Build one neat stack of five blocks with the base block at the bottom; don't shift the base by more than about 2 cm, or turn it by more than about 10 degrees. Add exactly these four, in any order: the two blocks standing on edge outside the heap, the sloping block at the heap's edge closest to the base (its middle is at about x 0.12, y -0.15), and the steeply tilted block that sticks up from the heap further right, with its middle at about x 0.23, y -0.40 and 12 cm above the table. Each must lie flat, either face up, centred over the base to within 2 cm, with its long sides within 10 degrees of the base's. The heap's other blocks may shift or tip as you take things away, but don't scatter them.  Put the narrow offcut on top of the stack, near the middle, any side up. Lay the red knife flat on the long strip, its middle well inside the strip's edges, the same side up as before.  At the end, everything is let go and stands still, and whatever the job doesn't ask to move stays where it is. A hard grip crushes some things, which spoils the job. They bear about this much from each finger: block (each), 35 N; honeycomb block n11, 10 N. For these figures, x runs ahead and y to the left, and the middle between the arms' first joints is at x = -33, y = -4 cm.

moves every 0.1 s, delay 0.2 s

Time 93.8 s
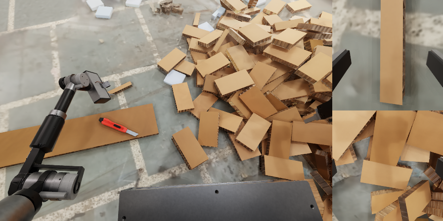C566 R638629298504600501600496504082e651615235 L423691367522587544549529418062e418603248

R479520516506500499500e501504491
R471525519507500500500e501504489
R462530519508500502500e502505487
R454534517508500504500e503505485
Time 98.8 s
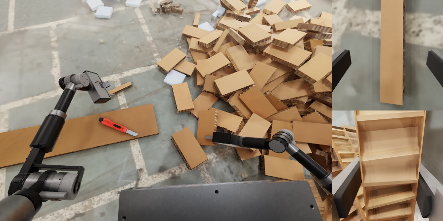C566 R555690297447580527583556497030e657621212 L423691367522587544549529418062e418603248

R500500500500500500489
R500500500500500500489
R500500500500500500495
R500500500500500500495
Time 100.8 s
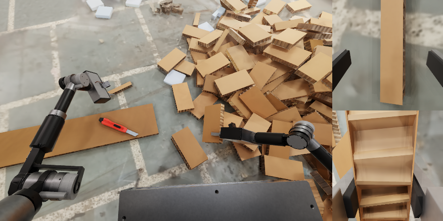C566 R557671296446580527583556497026e661619214 L423691367522587544549529418062e418603248

R502486500
R502485501
R502485501
R502486501
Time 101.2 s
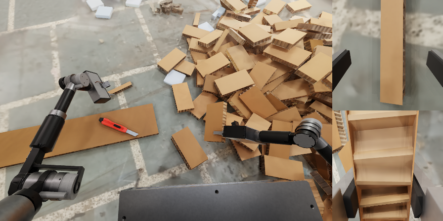C566 R558666296447580527583556497026e662619215 L423691367522587544549529418062e418603248

R502488500
R501493500
R500498501
hold
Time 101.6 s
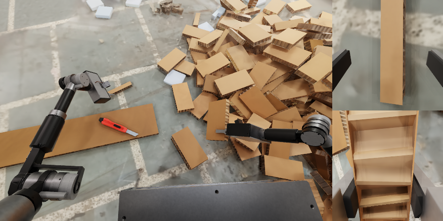C566 R559660297446580527583556497026e663618216 L423691367522587544549529418062e418603248

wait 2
R496502497499498500500e499500502
R487508489497492501500e495501507
R476514480494484502500e490501514
R468516473492479503500e484501521
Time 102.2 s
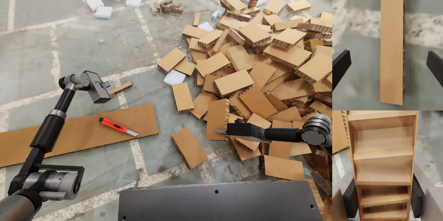C566 R558661296445580525582557499026e662618218 L423691367522587544549529418062e418603248

R464513470492476504500e481500524
R464509469492474506500e480499526
R467503472493476508500e480498525
R473500477495479509500e483497522
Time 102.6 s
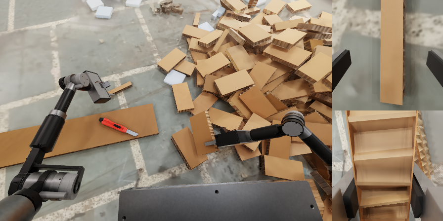C566 R545667283438578496577562519026e656618225 L423691367522587544549529418062e418603248

R480498483496484508500e487497517
R488498491498491505500e491498511
R495498497500497502500e496499504
hold
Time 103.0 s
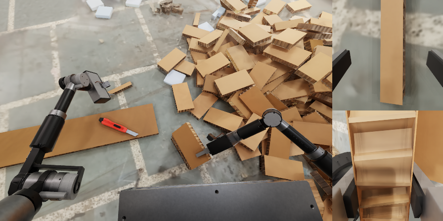C566 R535667273434569471561572533026e650617233 L423691367522587544549529418062e418603248

hold
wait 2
R500506500
R499512500500500499500
R499510500
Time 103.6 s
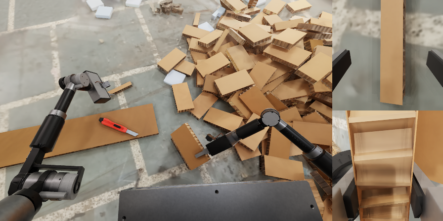C566 R535667273434569471561572534026e649617233 L423691367522587544549529418062e418603248

R499507500
R500508500
R500505500
hold
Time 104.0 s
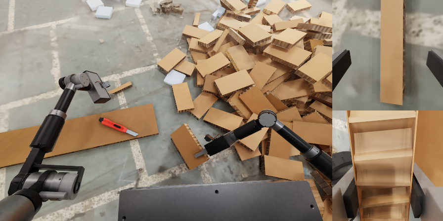C566 R534671273435570471561571534026e648617233 L423691367522587544549529418062e418603248

R502500501501500500523
R504500502501500500523
R507502503500500500519
R511505505500500500513
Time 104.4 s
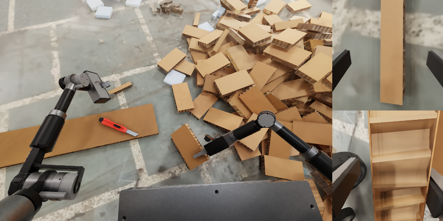C566 R535672273435570472561571534045e648618233 L423691367522587544549529418062e418603248

R508504504
R508504504
R510505505
R512507506
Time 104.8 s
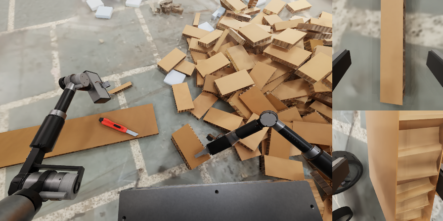C566 R538673275434570472561571535061e650617233 L423691367522587544549529418062e418603248

R511507506
R506504503
R507501503
R509500505
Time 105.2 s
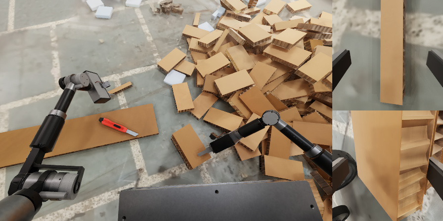C566 R542676276435570471561571534061e651617233 L423691367522587544549529418062e418603248

R510500505
R508499504
R506494503
R505489503
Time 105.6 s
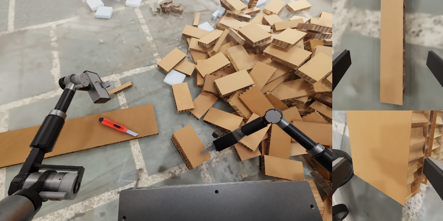C566 R545676278435570471561571535061e653616233 L423691367522587544549529418062e418603248

R505487503
R505487503
R505487503
R505487503
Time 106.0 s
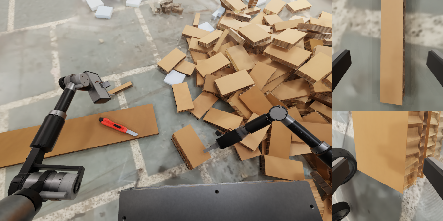C566 R547672280435570471561571534061e655616234 L423691367522587544549529418062e418603248

R503493502
R501498501
hold
hold
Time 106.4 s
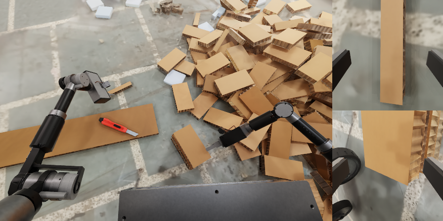C566 R549668281435570471561571535061e657615235 L423691367522587544549529418062e418603248

R505501504501499500500e502499502
R518501517504498500500e507495506
R535500535508497500500e515491511
R551498550512497499500e522486515
R563494561515496499500e527482517
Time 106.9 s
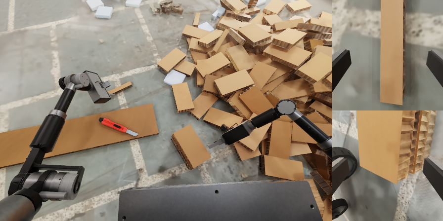C566 R554668286435571473560570539061e659613237 L423691367522587544549529418062e418603248

R574488567517495499500e531478518
R580480569519496499500e533475517
R582474566519496499500e533474514
R580470560519496499500e530474513
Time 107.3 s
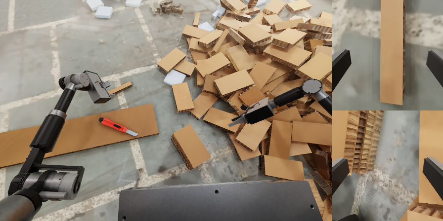C566 R580665312436576485556558559061e669605245 L423691367522587544549529418062e418603248

R574469552517496499500e527476510
R564471542514497499500e522479508
R548475531511498499500e517484505
R529484517507499499500e510491502
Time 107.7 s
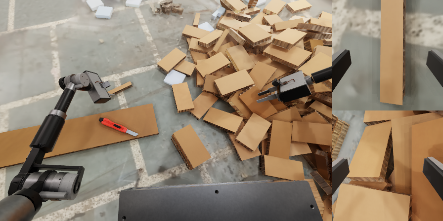C566 R611653337437577501551540576061e681596250 L423691367522587544549529418062e418603248

R511494506e504497500
R502498501
hold
hold
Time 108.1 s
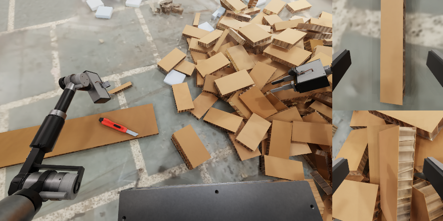C566 R621647344437577507550533580061e685592252 L423691367522587544549529418062e418603248

hold
R499506501
R499512501
R498514501
R498514501
R497514501499500500500
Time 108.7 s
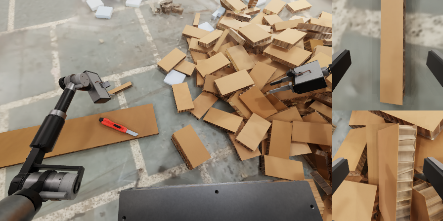C566 R621650345437577507550533580061e684592252 L423691367522587544549529418062e418603248

R497514500
R498514500
R497513501499500501500
R494513501
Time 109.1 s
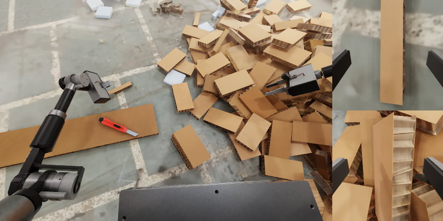C566 R620656345437577507550534580061e681594253 L423691367522587544549529418062e418603248

R493513501
R493513501
R494513501
R496508500
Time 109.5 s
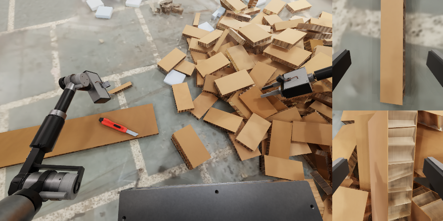C566 R618661345436577506550535579061e678595253 L423691367522587544549529418062e418603248

R494507500500500500495
R492509501500500500495
R491510501
R492505498
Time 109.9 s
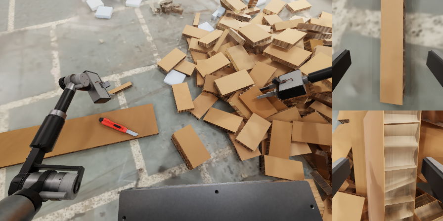C566 R616665346436577506550535579058e676596254 L423691367522587544549529418062e418603248

R493501495499500501500
R494497492498499502495
R495493490498499502495
R497495494499499501489
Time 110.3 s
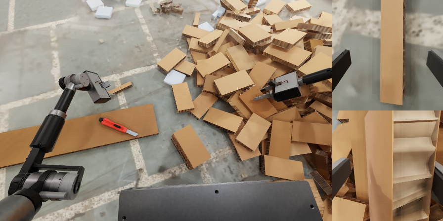C566 R613667344436577505549536579056e675597254 L423691367522587544549529418062e418603248

R498502498499499501489
R497506500499500501489
R498504500499500500489
R499501500500500500489
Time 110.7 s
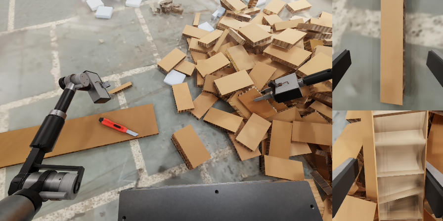C566 R612666342434575503548539579042e675598253 L423691367522587544549529418062e418603248

R499499500500500500489
R500500500500500500489
R500500501500500500489
R500500500500500500489
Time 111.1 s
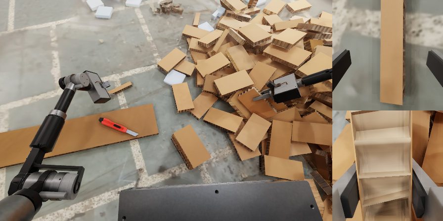C566 R611667342434575502548539579027e674598253 L423691367522587544549529418062e418603248

R500499500500500500495
R500500500500500500495
R500494500500500500495
R500488500500500500505
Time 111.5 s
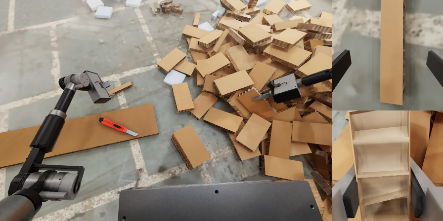C566 R611667342434575502548539579026e674598253 L423691367522587544549529418062e418603248

R500486500
R500486500
R501486500
R501486500
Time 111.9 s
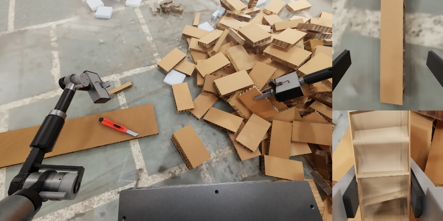C566 R611663341434575502548539579026e676597253 L423691367522587544549529418062e418603248

R501489500
R500489501
R500486501
R500485501
